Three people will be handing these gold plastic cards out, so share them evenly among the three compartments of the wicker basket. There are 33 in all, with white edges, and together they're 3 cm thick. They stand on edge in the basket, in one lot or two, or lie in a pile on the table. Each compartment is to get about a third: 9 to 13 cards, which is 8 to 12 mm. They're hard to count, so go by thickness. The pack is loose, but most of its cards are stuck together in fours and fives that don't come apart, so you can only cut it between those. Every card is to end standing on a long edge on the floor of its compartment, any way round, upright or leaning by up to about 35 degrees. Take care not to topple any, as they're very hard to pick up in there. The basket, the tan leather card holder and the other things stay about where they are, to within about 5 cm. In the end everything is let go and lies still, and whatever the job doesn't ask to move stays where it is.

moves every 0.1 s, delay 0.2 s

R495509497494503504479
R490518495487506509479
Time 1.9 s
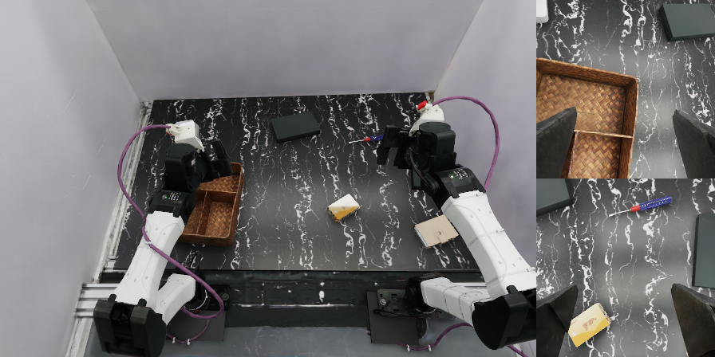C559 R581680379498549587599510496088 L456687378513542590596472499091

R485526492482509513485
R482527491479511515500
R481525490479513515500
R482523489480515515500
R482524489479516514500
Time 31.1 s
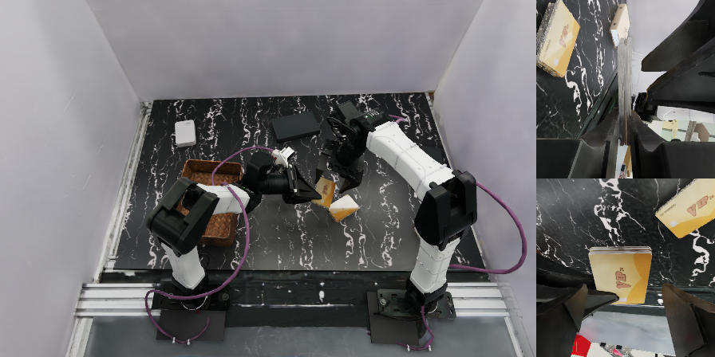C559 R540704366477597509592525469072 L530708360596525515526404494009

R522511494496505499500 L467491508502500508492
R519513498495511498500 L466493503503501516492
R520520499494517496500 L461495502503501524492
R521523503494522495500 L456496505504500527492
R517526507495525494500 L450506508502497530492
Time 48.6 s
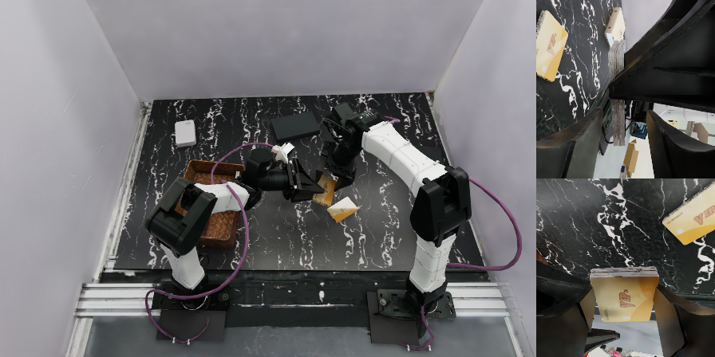C559 R536709368476597507592525470054 L530706361596524515525403493041

hold
hold
L500500499500500500476
L500501500500500500476
L500501500500500500482
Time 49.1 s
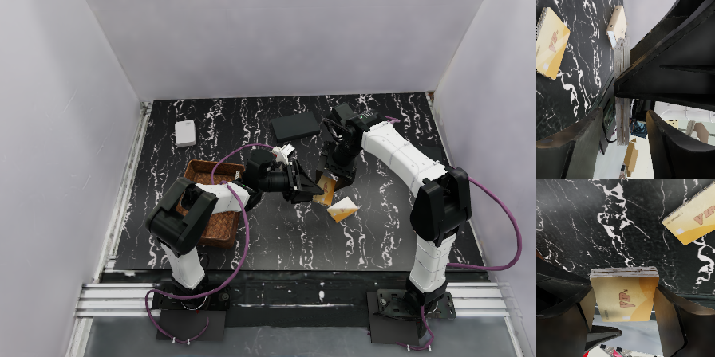C559 R536709368476597507592525470054 L530706361596524515525403493027

hold
L500500500500500500482
L500501500500500500482
L500500500500500500490
L500500500501500500491
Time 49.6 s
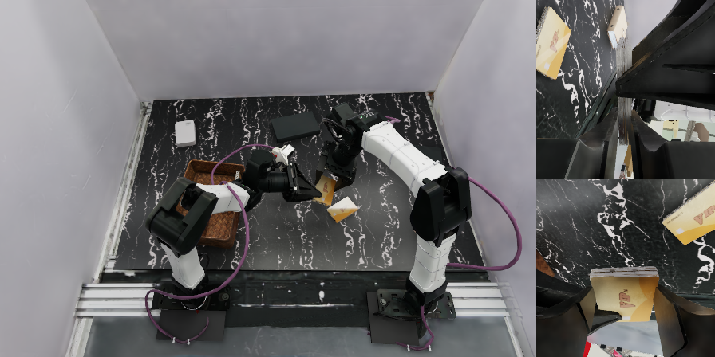C559 R536709368476597507592525470054 L530707361596524515525404493010

L500500500501500500491
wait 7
R500500501500500499519
R500500501500500499519
R500500501500500500517
hold
R500503498 L500498501
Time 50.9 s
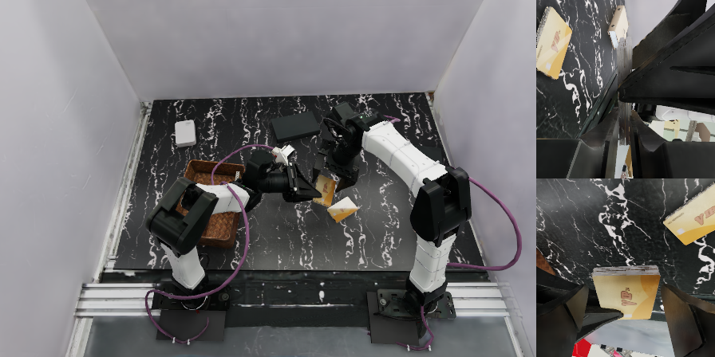C559 R536708368476597508592525471072 L530707360596524515526404492010

R500503499 L500498501
R500503499 L500498501
R503491498 L500498501
R506479497 L500498501
R514478495 L500498501
R521482494 L500498501
R532494488 L486495505
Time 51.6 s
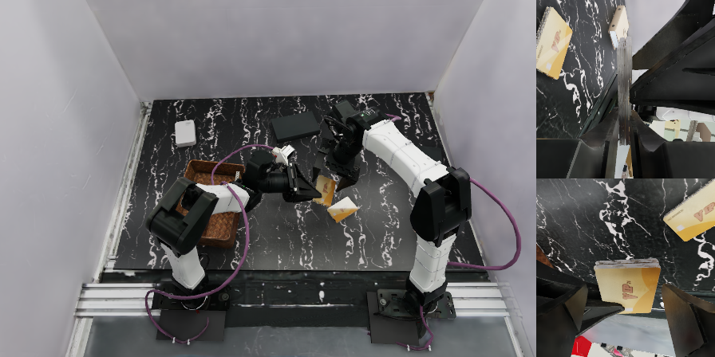C559 R536705369476597508592526470072 L530707360596524515526404492010

R537499484 L472492509
R528500485 L474492507
R522503489499503499500 L465488503501500506491
R517507493498507498500 L462485495503502512491
R516511493497510498500 L463484490503503515491
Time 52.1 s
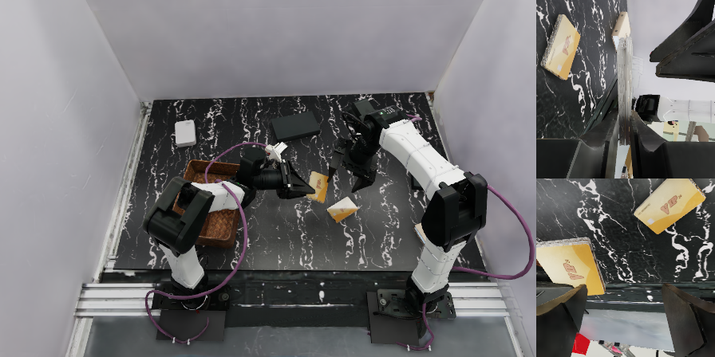C559 R548705365478597506591522466072 L522707365594527519529404494010

R517515497497514497500 L458484490504502518491
R515517501498517496500 L454489492503501520491
R513516503499516496500 L456496489501500520491
R512519504499518495500 L453499489501499522491
R512521505499519494500 L451500487501499523491
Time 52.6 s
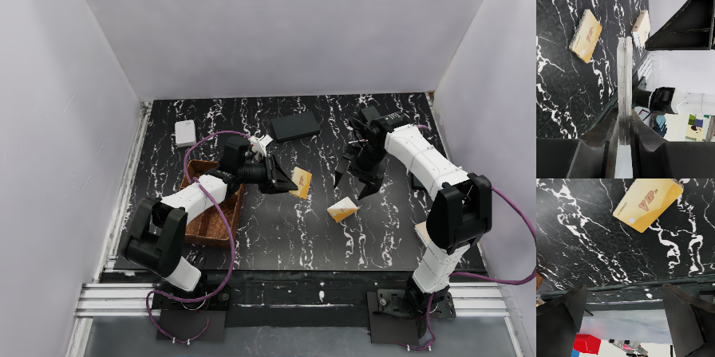C559 R553711362483598502586516452072 L508701364588543521546412488010

R511521505499518494500 L454499488501499521491
R510522506499519494500 L451498487502499522491
R509525507499520493500 L450498485503499522491
R508526506499519493500 L453498485502500521491
R508529506498519493500 L451497485503500522491
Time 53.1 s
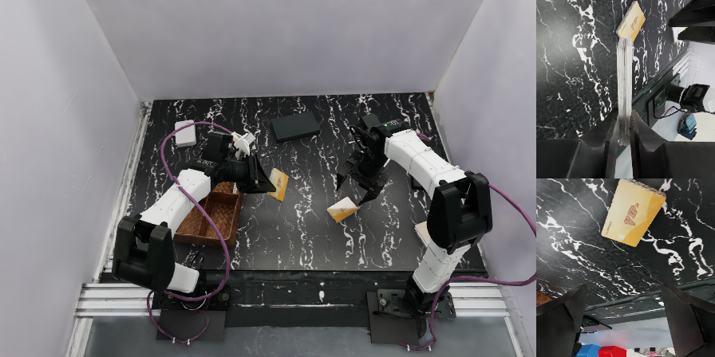C559 R555717363488599501577510437072 L494701362576560525565425486010

R508532506498520492500 L450496485503500523491
R507532505497518492500 L453497486502499521491
R507535504497518492500 L450497485502499521491
R506537503498518492500 L449497484502499522491
R505535502498517492500 L452497484502499521491
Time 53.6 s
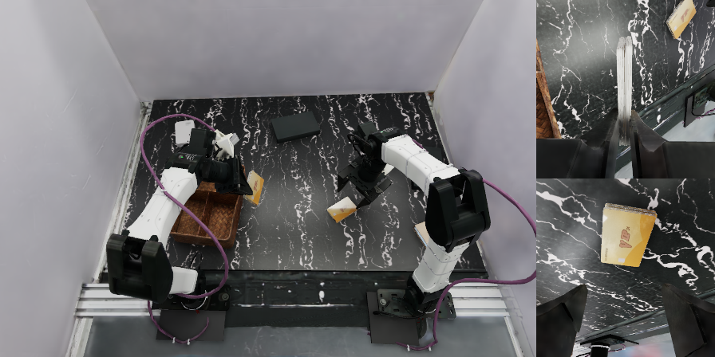C559 R557726364495600500561503421072 L476701360557576531582445485010

R505532502499512494500 L451496484502499522491
R503528503500507495500 L450497484503499522491
R503524501500504496500 L453497485502499521491
R503519500500502497500 L451498485502499522491
R502515498499501497500 L451499484502499522491
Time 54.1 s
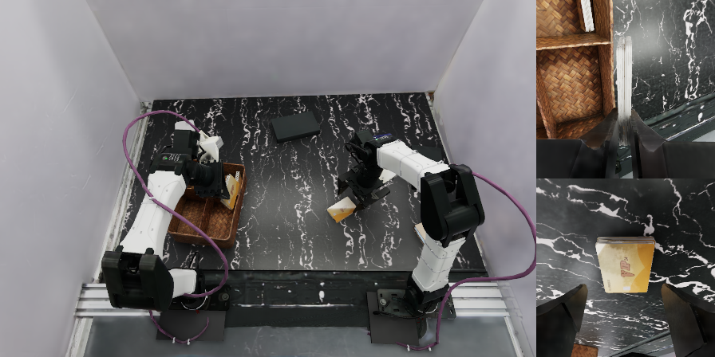C559 R557734365499600500552501414072 L460702357536586536593467485010

R502511497499501497500 L453499485502499521491
R503510497499501497500 L458501485501500516491
R503510496498500497500 L465505485499501511491
R503510495498500497500 L471509485497501507491
R503509495498500497500 L478512484496501505491
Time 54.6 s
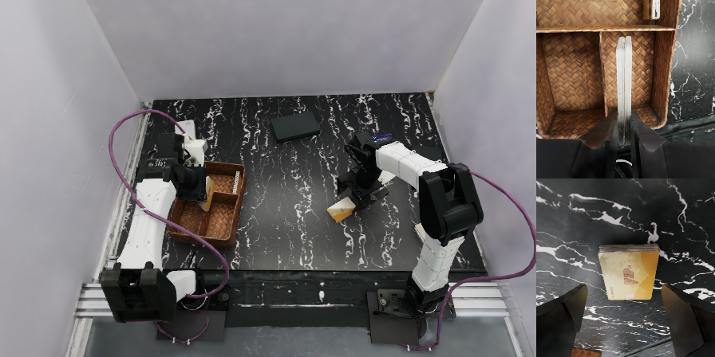C559 R557736366499600501551501414072 L445701356519589542598486485010

R502506496 L484512484496501504491
R500502499 L487509485496501503491
L488507487497501502491
L489507489497501502491
L490507488497501502491
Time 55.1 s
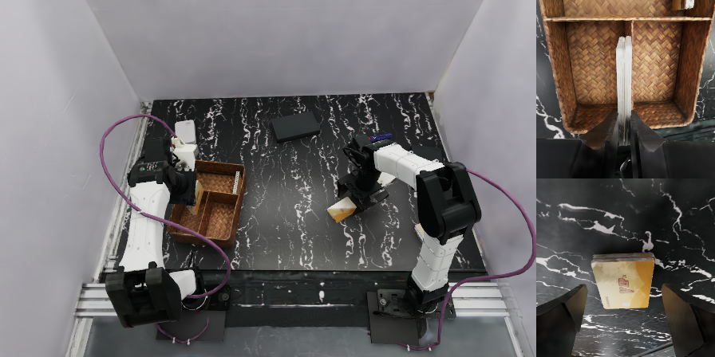C559 R558738365501600500551499414072 L439704355516590541598490485010

L492507489497501501491
L494505490
L497504490
L499504491
L500504491
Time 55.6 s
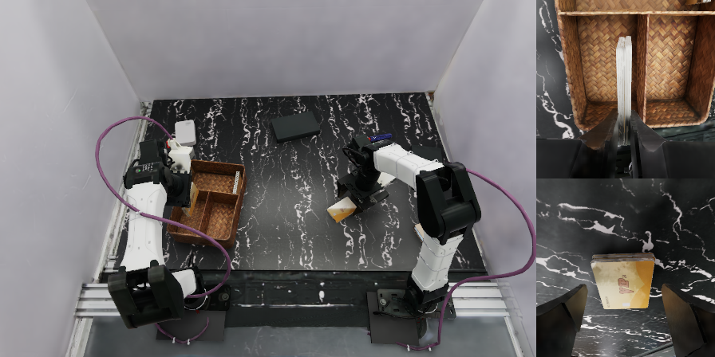C559 R558738365501600500551499414072 L437705354514590541598491485010

L500503491
L500503491
L501502492
L502502493
L502501495
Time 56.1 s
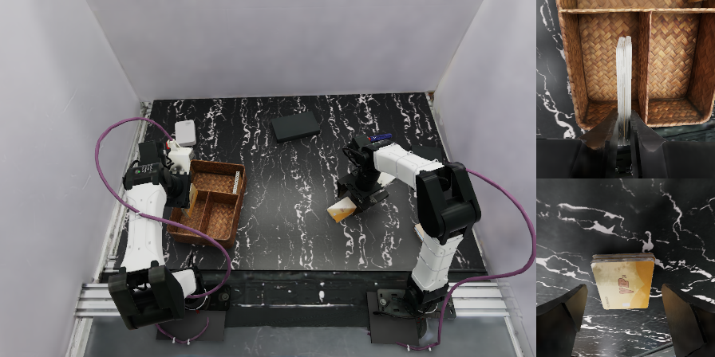C559 R558738365501600500551499414072 L436706353514590541598492485010

L502502496
L502501497
L501501499
hold
hold
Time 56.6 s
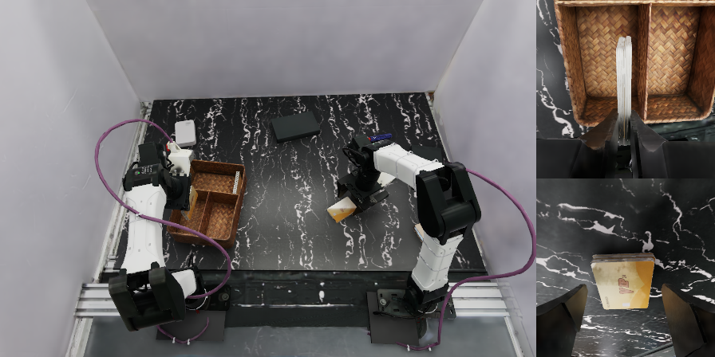C559 R558738365501600500551499414072 L437706351514591539598491485010

hold
hold
hold
R500502499500500500494 L501512500
R500504499500500500494 L501524500
R500506499500500500495 L501534500
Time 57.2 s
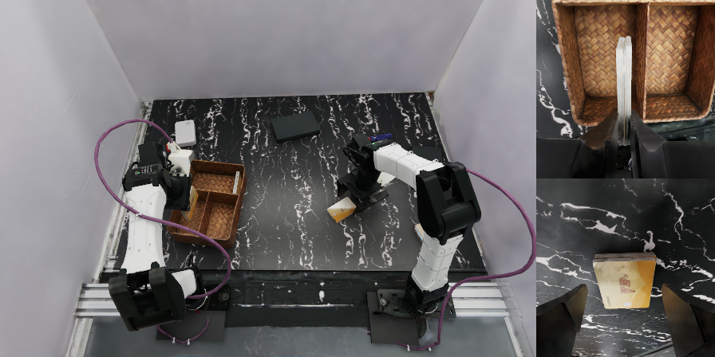C559 R558738365501600500551499414069 L437708351515591537598490485010

R500508499 L501533505503501501491
R500508499 L499519511506501502491
R500508498 L499515514508501502491
R500508497 L498513514508501502491
R501509496 L499515512507501502491
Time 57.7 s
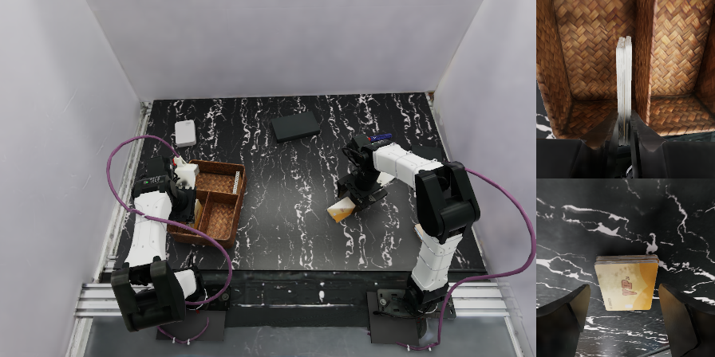C559 R558738366501600500551500414066 L438719348516593534598488485010

R501509496 L499512510505501501491
R502510495 L499508511506501501491
R502510495 L499507511505500501491
R502510495 L501508510505501501491
R502509495 L501508509504500501491
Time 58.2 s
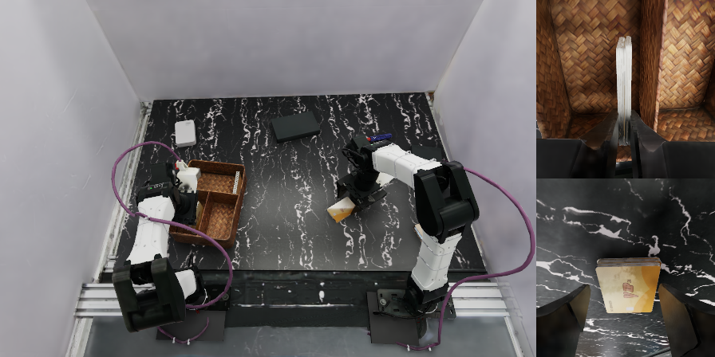C559 R557739366501600500551500414066 L438725349516592536598489484010

R501508495 L500508508504500501491
R502507495 L500507508503500501491
R502507495 L500506508503500501491
R502507494 L500503508503500501491
R502507494 L500502508
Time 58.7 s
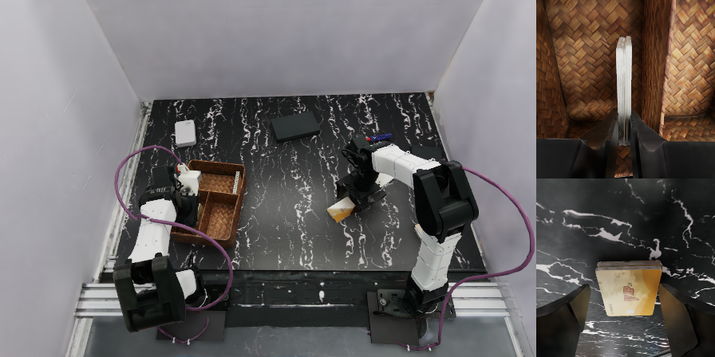C559 R557740366501600501551500414066 L438728349516592537598490484010

R502505495 L500501507
R501502498 L500500507
L501500506
L501500506
L501500505
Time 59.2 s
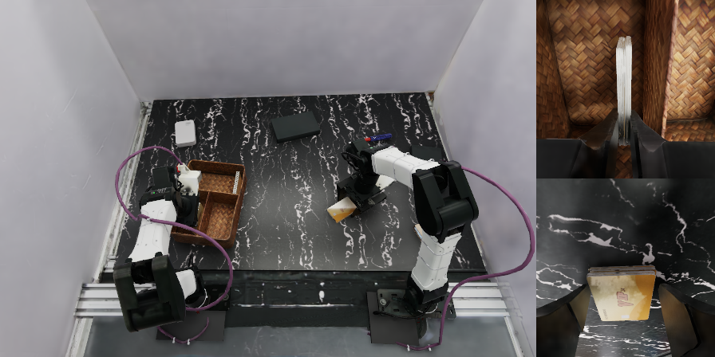C559 R558742365501600500551499414066 L438729350515591538598490484010

L500500504
L499500502
hold
hold
hold
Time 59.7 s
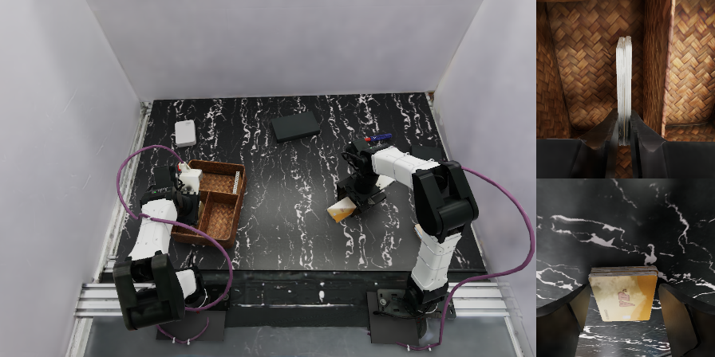C559 R558742365501600500551500414066 L438729351515591539598491483010

hold
R500501500500500500494 L500502499
R500503500500500500494 L500503499
R500504500500500500495 L500504499
R500505501 L499504499
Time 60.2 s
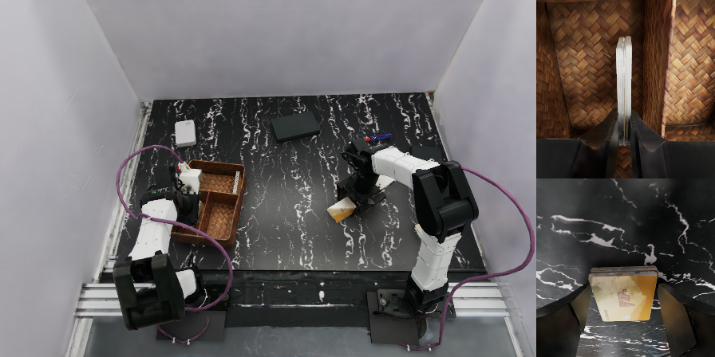C559 R558742365501600500551499414061 L438729351516591539598490483010

R499506501 L499504500
R500507500 L499505500
R500507499499500500480 L499504501
R500507499499500500480 L499502501
R500507499499500499485
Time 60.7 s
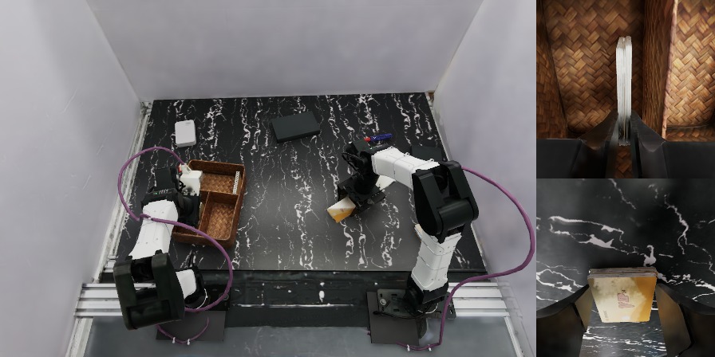C559 R558742365501600500551500414055 L438731350516591539598490484010

R500507499499500499487
R501507499499500499487
R501507499499500499487
R501507499 L499500500500500501514
R501507499 L499500500500500500506
R501507499 L499500500500500500505
R501507499
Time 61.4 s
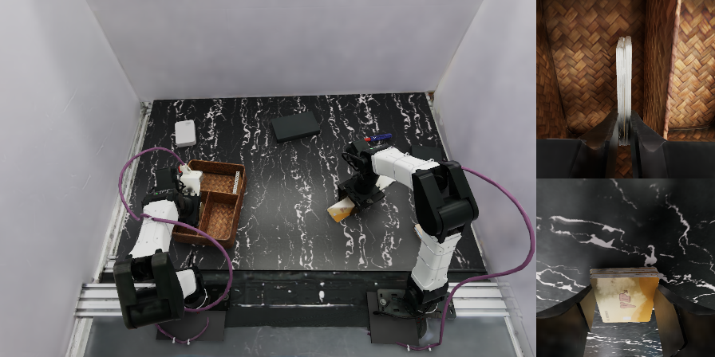C559 R558742365501600500551500414054 L438731351515591539598491484017

R501507499
R501507499
R501507499
R501507499 L502500499
R501507499 L505500498
R500504499 L505499499500500498500
R501501499 L505499498499500497500
R501498499 L504498498499500496500
R500496499 L504497498499500494500
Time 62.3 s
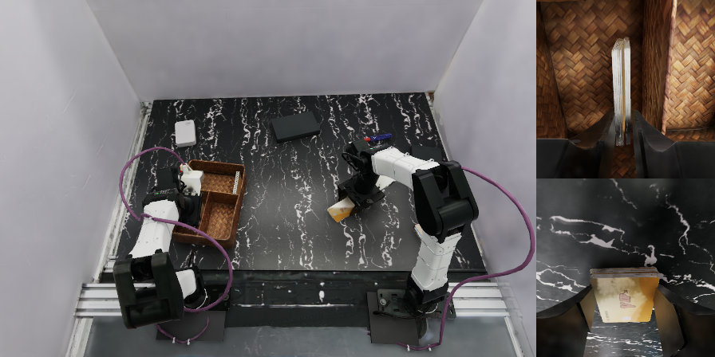C559 R558742365501600500551500414054 L438731351515591539598491483015

R500493500 L505497498499500493500
R500490500 L506496498498500492500
R500488500 L506495498498501492500
R500485500 L507494499498501492500
R500485502 L506492500499501492500
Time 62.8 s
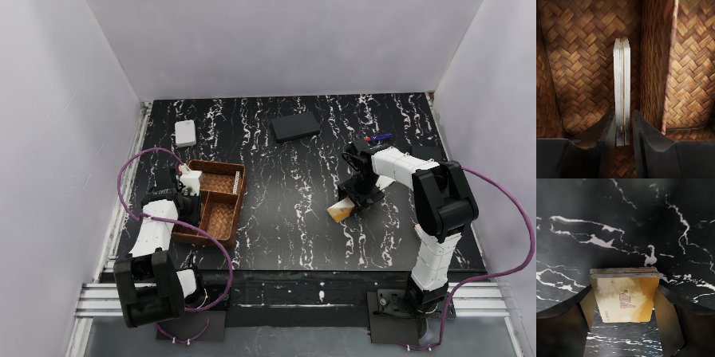C559 R558742364501600500551499414054 L439731350519591538598486485015

R499486503 L506490502500502492500
R499487504 L505488503501502492500
R499488504 L506488503501502492500
R499488505 L505489502501502493500
R499488505 L505490502501503494500
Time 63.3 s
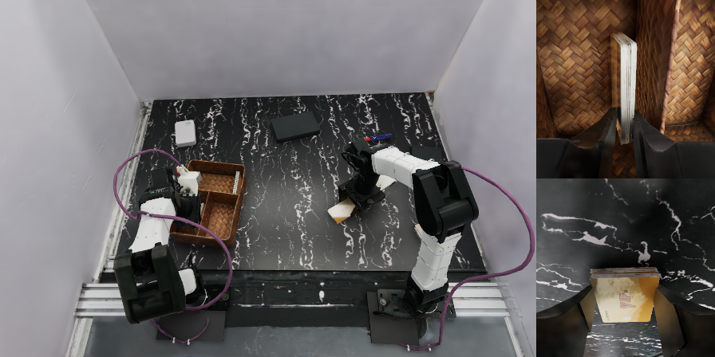C559 R558741364502600498551497414054 L440731350524590536597480486015

R499489505 L505491502501503495500
R499491503 L504491503501503496500
R499493501 L504491503501502497500
R499494501 L503492503501502497500
R499496502 L502495501
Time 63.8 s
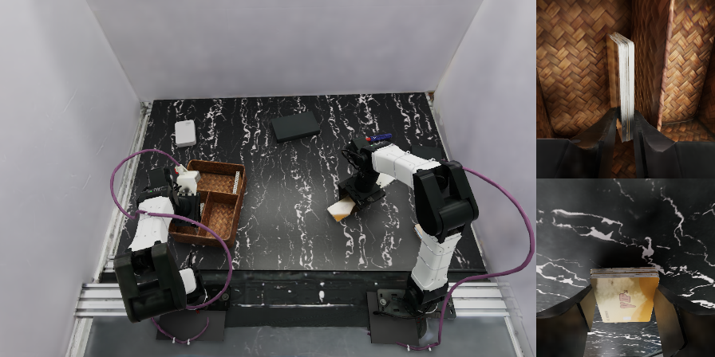C559 R558739364502600498551498414054 L440729350528589536596476485015

R499498502 L501498499
hold
hold
hold
hold
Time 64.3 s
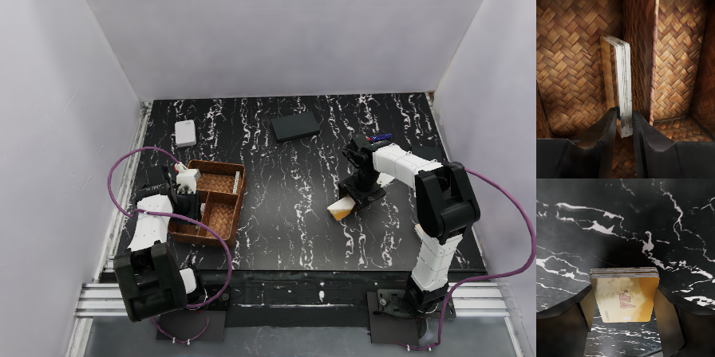C559 R558738365502600499551499414054 L441728350530588536595475484015

L499498501
L499494501
L499492501
L499490500
L499491499
L499490499
R497488501501494503490 L498474499
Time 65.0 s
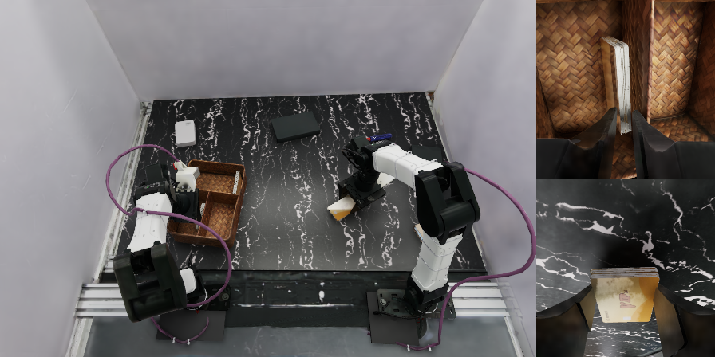C559 R558738365502600499551499414054 L441726351530588536595474484015

R494474501502489504490 L498458499
R489464501503482507490 L513449502500500495500
R484457499503477509490 L530451502498501488500
R481462495501476509490 L546467500494502482500
R481469491499476508490 L554480499491502478500
